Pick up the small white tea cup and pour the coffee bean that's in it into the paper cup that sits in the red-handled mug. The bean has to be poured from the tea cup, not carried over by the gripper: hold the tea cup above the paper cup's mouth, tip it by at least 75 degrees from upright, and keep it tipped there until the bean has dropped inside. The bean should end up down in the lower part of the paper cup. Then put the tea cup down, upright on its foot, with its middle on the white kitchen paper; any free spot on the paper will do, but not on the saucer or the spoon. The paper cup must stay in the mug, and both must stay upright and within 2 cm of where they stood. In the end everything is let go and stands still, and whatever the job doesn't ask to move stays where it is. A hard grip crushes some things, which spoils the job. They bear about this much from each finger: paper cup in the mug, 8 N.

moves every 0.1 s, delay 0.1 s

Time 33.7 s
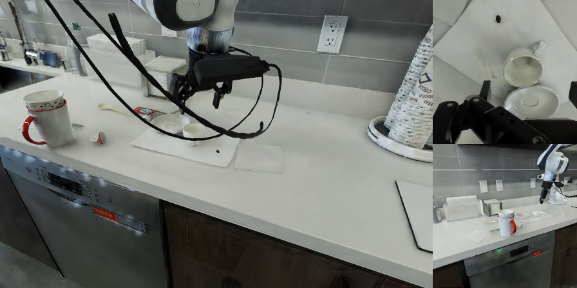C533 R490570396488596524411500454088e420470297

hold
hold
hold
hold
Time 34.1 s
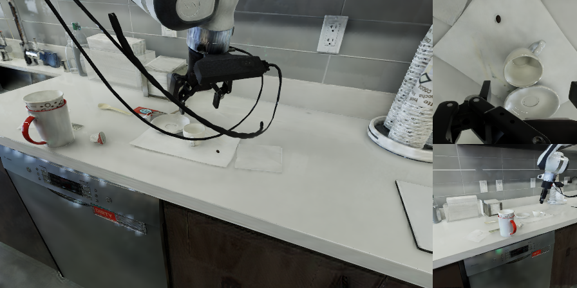C533 R490570396488596524411500454088e420470297

done
